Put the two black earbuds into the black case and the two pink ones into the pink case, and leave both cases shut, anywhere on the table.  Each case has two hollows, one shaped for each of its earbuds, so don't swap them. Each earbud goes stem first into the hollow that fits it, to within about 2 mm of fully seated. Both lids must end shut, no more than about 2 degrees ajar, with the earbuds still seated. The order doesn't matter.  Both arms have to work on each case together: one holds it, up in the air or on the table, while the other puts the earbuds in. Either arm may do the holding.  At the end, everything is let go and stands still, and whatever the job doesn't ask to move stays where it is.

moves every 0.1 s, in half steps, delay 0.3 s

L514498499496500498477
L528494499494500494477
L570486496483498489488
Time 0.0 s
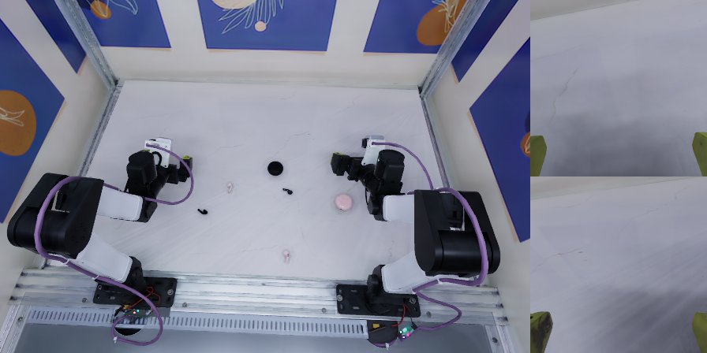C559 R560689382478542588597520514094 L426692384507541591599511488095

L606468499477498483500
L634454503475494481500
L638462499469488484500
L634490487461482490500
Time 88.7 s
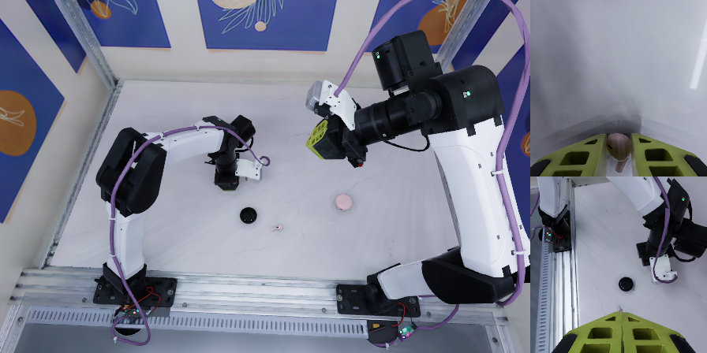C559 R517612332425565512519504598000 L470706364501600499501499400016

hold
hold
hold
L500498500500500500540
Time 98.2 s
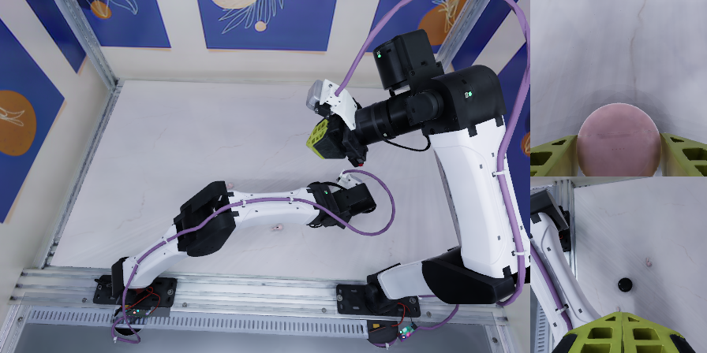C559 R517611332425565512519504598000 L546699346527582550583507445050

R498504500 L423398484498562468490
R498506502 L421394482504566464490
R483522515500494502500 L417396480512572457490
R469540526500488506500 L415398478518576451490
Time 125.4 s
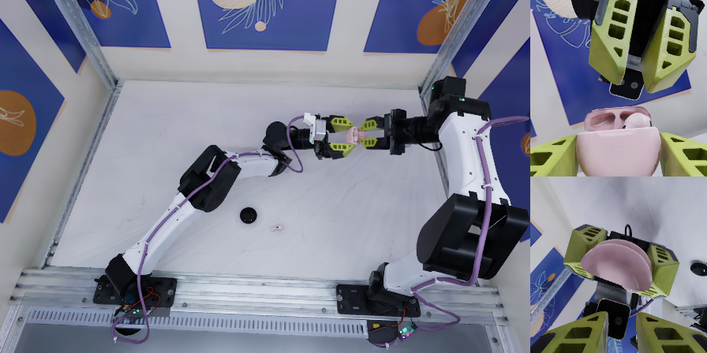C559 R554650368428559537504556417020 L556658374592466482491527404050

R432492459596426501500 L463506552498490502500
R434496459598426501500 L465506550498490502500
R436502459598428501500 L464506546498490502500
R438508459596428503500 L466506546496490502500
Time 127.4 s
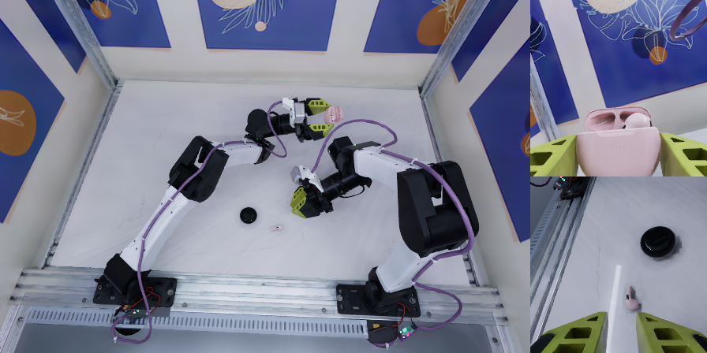C559 R514687334420553472487529595020 L543658392594465494504528404050

R482540495530478500500 L476504533496494502500
R486530497522484501500 L478504531496494502500
R490516499514490501500 L479504529496494502500
R494510498508494502500 L481504527496494502500
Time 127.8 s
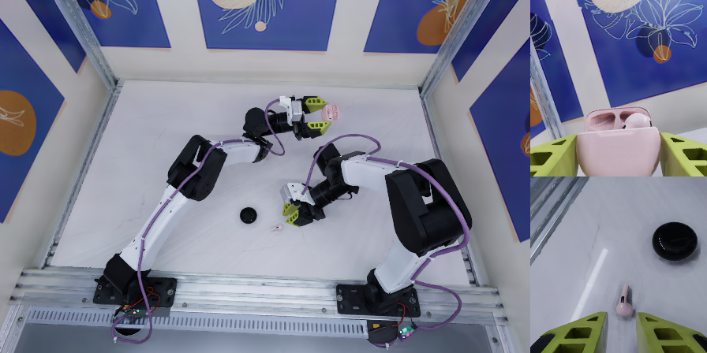C559 R511695332425560471470509595020 L542658394594465495506528404050

R496506496 L481504527496494502500
R496506494 L481504527496494502500
R496504492 L483504525
R496504492 L489504517
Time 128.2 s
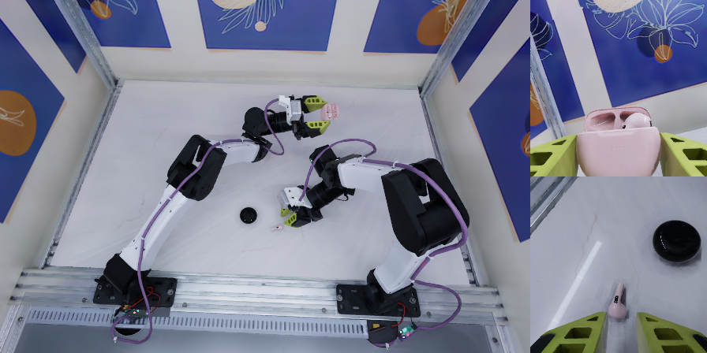C559 R510698332427563472465500593020 L541658394594465496506528404050

R498504492 L498504508
R498502494 L504504500
L506502498
L504500496
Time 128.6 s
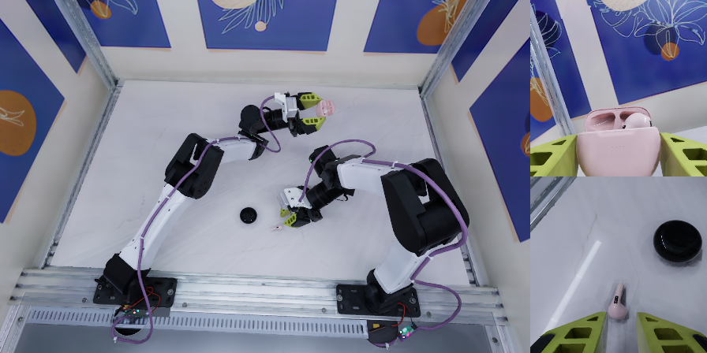C559 R510698332428563472464500593020 L538658398594466499509527404050

L504500496
L504500496
hold
hold
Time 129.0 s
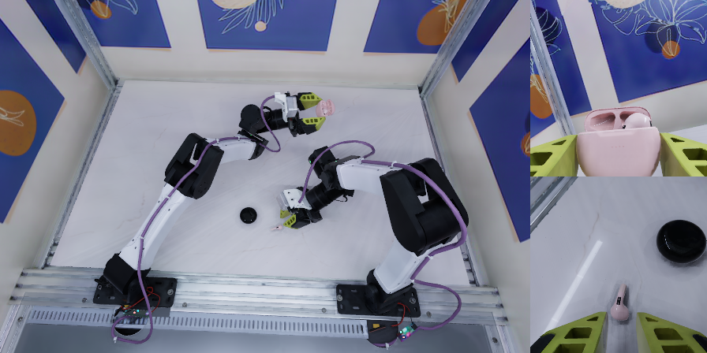C559 R510699331428563472463500593020 L539659398594466499508526404050

hold
R490504495498510502522
R482510491498520504522
R482514493498522504511
R481500511504520506500
R482492531510516507500
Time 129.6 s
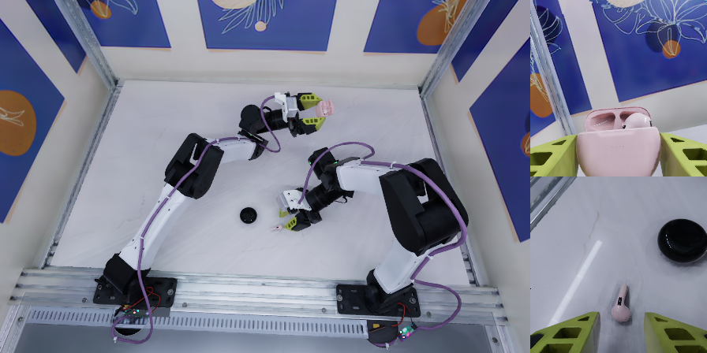C559 R509701330428563472464501593036 L539659398594466499509526404050

R485492529510510507500
R489496523508506506500
R493494516506506504500
R495500512504504502500
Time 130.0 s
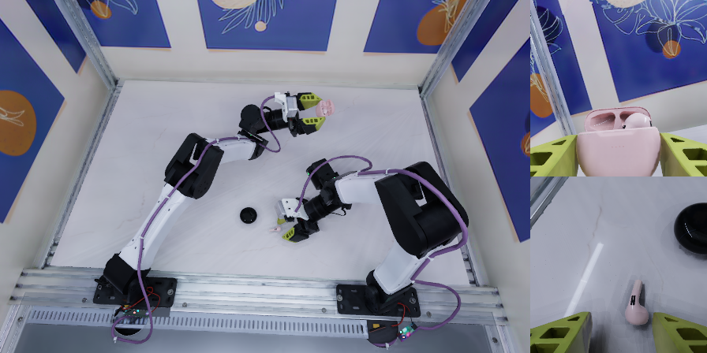C559 R508705327426562475471504596041 L538659398594466499509526404050

R496508508
R496508508
R498506506
R498502506
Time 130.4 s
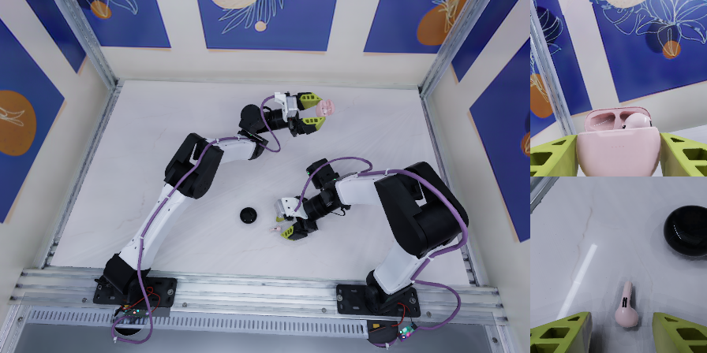C559 R507705329425562477472501596041 L538659398594466499509526404050

R498498506
R498498506
R498498506
R498498506
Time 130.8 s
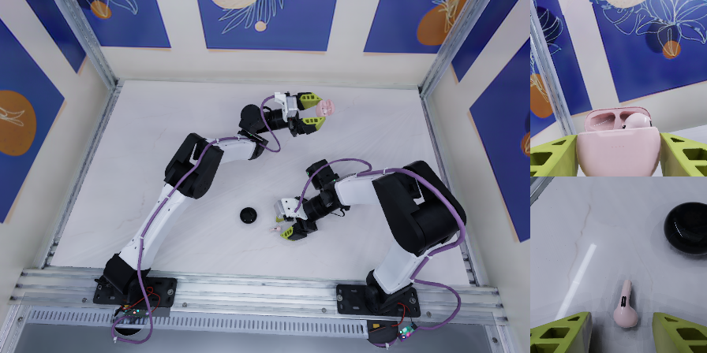C559 R507706329425562478472501596041 L538659398594466499509526404050

R498500504
hold
hold
hold
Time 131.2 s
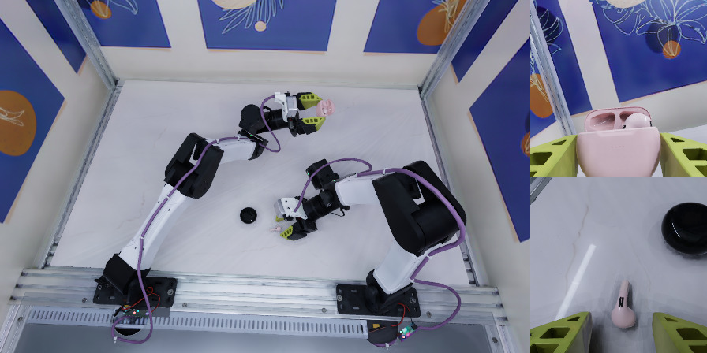C559 R507706329424562478473501596041 L538659398594466499509526404050

R498500500502506500500
R494502500502514498500
R494500500502512498500
R496496506504510498500
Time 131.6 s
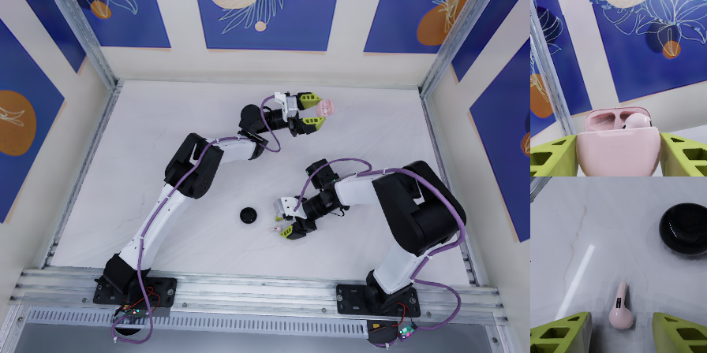C559 R507706329424562479474501596041 L538659398594466499509526404050

R501496510504506498500
R502496508506504498500
R502498508506504496500
R504498508506504496500
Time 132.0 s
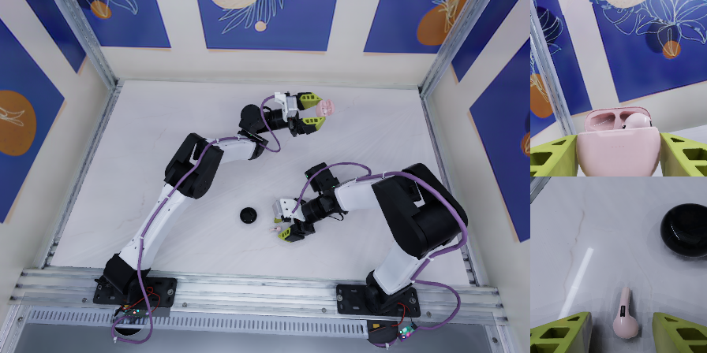C559 R506707328423561481477502597041 L538659398594466499509526404050

R504498508506502498500
R502498506
R502496504
R500496504
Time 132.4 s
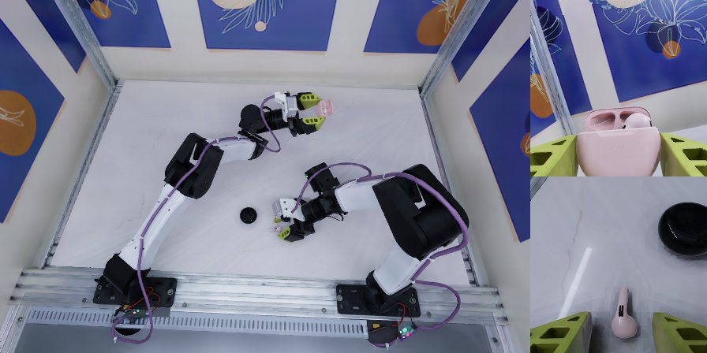C559 R506707329423562482479502598041 L538659398594466499509526404050

R500496502
R500496502
hold
hold
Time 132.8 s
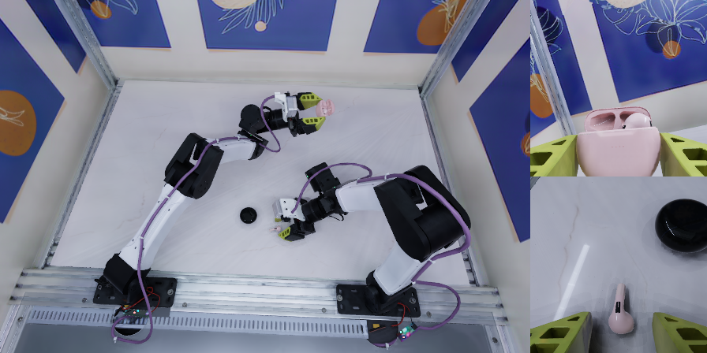C559 R506707329424563483479501598041 L538659398594466499509526404050

R498496498
R498496498
R498496498
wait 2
R498498498498500500495
R498498498498500500495
R498498498498500500492
R500498500498500500492
R500498500498500500492
R500498500498500500492
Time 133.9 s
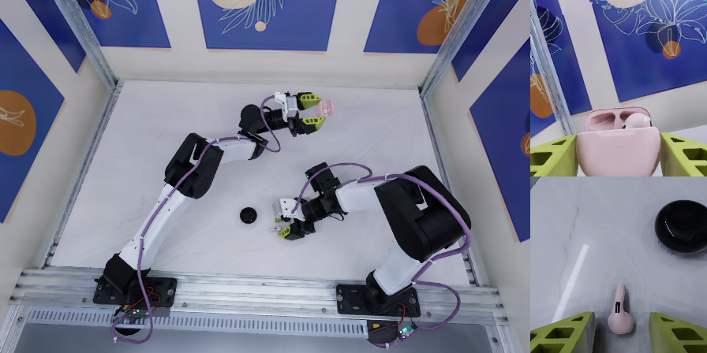C559 R506707329424563484479500598035 L538659398594466499509526404050

R498498500500500500492
R498498502500500502492
R498498502500500502492
R500498502500500500492
